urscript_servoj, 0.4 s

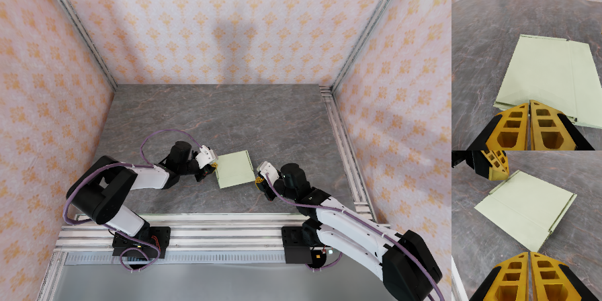R joints 34 49 11 -2 -14 -11, 194 -126 70, 48 62 -62, 79 -62 -1, 0. L joints -28 92 28 26 29 21, 267 46 56, 34 -77 -54, -92 -40 0, 0. Camera -111 2 851, 49 0 -87, 0 -100 0
servoj([0.5917, 0.8495, 0.2000, -0.0353, -0.2476, -0.1984]) # right
rq_move(255) # right
servoj([-0.4974, 1.6042, 0.4837, 0.4604, 0.5009, 0.3661]) # left
rq_move(255) # left

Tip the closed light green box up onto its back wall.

servoj([-0.4846, 1.6387, 0.5068, 0.4710, 0.5200, 0.3808]) # left
